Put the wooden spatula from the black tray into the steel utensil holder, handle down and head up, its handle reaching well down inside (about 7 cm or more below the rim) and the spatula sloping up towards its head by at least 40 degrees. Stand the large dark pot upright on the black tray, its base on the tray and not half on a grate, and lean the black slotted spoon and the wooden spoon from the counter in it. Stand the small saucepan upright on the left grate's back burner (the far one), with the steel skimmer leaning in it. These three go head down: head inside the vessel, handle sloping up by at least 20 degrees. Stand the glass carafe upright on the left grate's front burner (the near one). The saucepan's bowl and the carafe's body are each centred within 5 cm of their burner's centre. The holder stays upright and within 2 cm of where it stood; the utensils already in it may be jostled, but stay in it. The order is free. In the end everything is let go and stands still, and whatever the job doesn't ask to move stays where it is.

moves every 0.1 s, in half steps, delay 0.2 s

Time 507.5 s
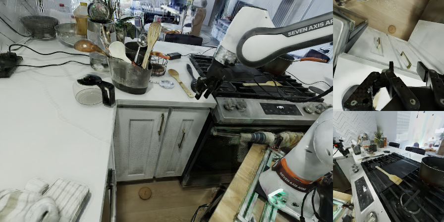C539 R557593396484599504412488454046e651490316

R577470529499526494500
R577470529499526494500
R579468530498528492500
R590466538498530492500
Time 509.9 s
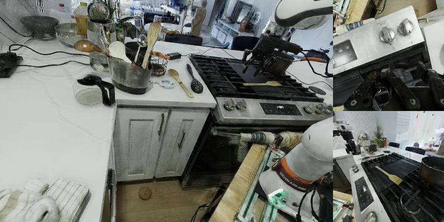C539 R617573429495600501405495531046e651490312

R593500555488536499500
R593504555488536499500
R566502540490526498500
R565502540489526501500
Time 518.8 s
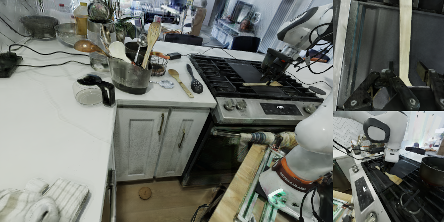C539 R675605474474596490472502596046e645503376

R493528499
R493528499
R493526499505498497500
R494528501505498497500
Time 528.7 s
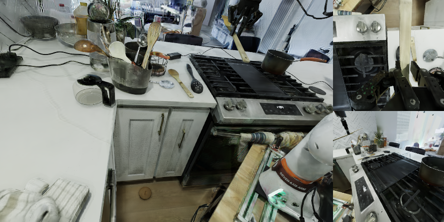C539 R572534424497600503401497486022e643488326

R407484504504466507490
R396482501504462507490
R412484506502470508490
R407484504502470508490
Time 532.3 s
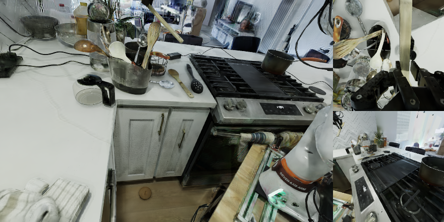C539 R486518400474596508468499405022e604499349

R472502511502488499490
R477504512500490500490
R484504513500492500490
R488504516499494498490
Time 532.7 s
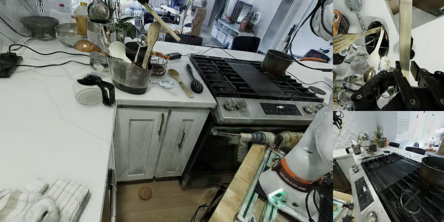C539 R483518400473596508471500404022e602501350

R491504516499494498490
R490506515499494498490
R490504515
R492500511
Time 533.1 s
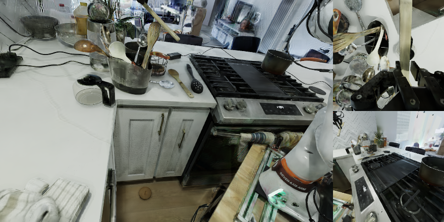C539 R483519401475596507473500404022e600503351

R497494506
R501490502
R504490498
R504494498
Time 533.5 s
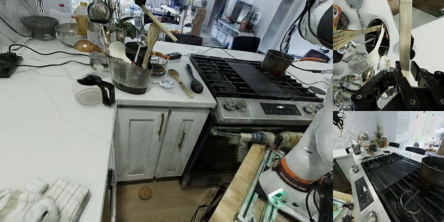C539 R481519402474596507474500403022e598504352

hold
R503502501
R503504501
R503504501
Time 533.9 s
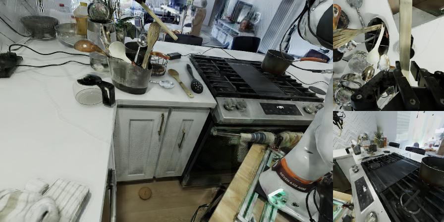C539 R482518402474596507474500404022e598504352

R502504499
R502504499
R502504499
R502504499
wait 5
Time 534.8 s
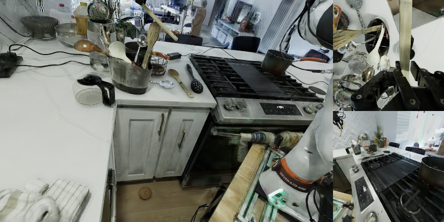C539 R482519402474596507474500404022e598504352

hold
R498496501503502505490
R494496506504502507490
R485498515506504515490
R479500520508508523490
R470502529510512531490
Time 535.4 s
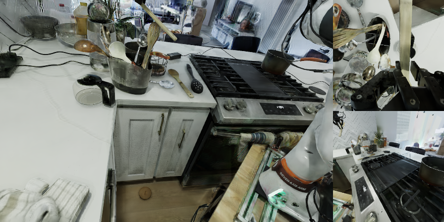C539 R481518403471595509473501404022e600503351

R468506533512514539490
R466506534512516544490
R467508536511518546490
R468508537511520546490
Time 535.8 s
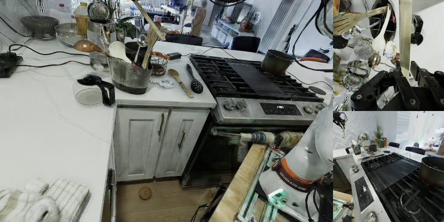C539 R473517409455588519469504405022e606498349

R470508541510520549490
R470512541511520551490
R471516538511518551490
R472524533513514550490
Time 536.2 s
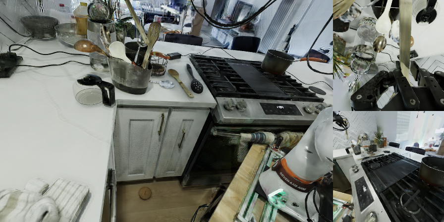C539 R466518416438572530461504408022e612495346

R473530530514512547490
R479542525514508543490
R483550518513506538490
R484558513510504531490
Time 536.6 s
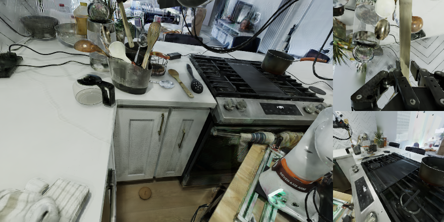C539 R462524421423550539456502410022e613495345

R485566510507504526490
R488570507502502517490
R490572503499502512490
R491574500498502508490
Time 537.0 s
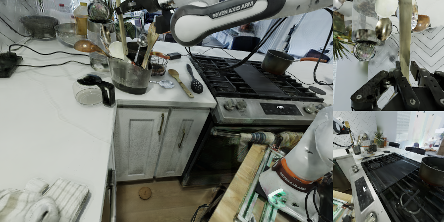C539 R462533421418540542455502411022e611496346

R492572502498502505490
R493574499
R492576502
R492578502497502504490
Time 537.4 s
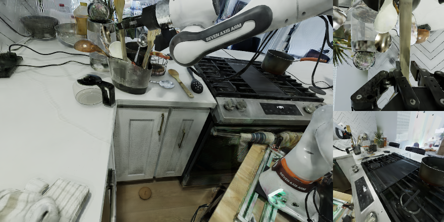C539 R463546420418539542456502410022e607497347

R491576505497504504490
R489552506498504505490
R488544507498504505490
R487538505
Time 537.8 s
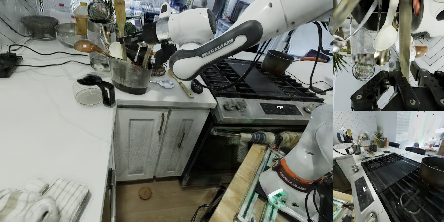C539 R464558420418539541455501411022e604499348

R488536507
R487530509
R487526509
R485522510
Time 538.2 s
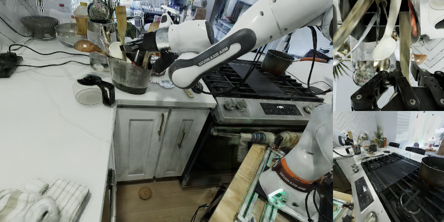C539 R465563419418539541455500411022e602500348

R485520510
R485518510
R485516510
R485514510
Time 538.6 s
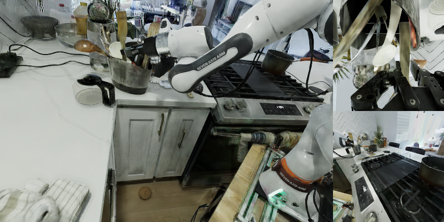C539 R465566419418539541455499411022e601501349

R485514510
R484510508
R482506509
R482506509
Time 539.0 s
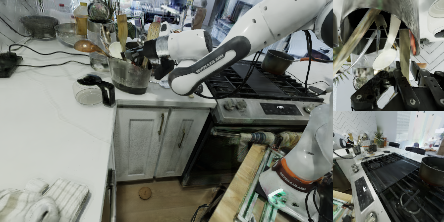C539 R466568419417539541455499411022e600502349

R482506509
R482506509
R482506509
R482506509
R484506508
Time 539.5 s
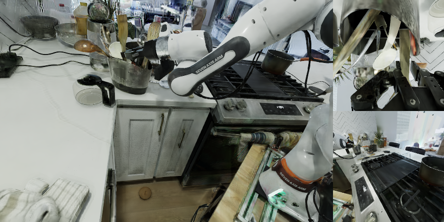C539 R465568419418538542455499411022e599502349

R487506509
R490506507
R496506505
R499504503
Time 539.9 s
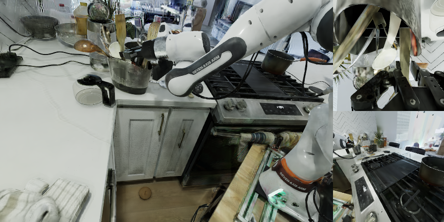C539 R463568420417537542454500411022e598503349

R503504501
R504504500
R504504500
R506504499499500498524
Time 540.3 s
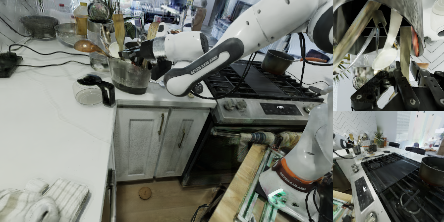C539 R463568420417537543454500411022e597504349

R506504499499500498524
R506504499499500498524
R504496498500500500516
R504486498500500500506
